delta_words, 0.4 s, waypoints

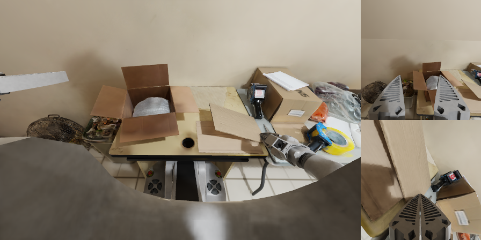R 422 538 418, -1 53 85, 49 -73 47, 0. L -311 134 258, -1 35 94, 100 -2 1, 119. Base. Head 0 45. Camera 550, 0 71 70, 100 0 0

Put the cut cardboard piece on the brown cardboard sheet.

R left 1 near 23 tipaway 0 L right 0 B500500500
